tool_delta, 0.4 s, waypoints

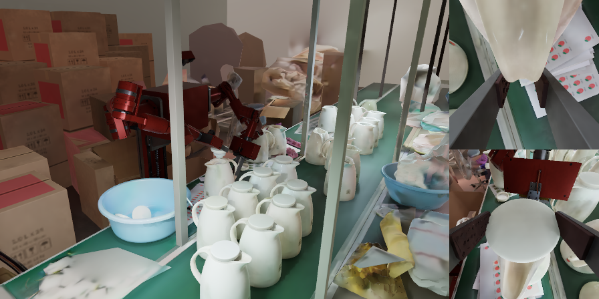R -25 522 1457, 52 55 65, 78 2 -63, 77. L 53 675 1520, -34 90 -26, -60 0 80, 24. Camera 794, 0 34 94, 100 0 0

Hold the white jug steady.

R483500511500500500459 L500500500500500500476
